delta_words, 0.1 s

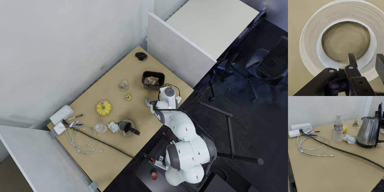R 159 1243 324, -1 100 2, -58 1 -82, 31. Camera 1300, -1 95 30, 100 1 0

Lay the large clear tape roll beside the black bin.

R left 14 up 2 near 17 tipnear 1 cw 10 tipright 1 open 27
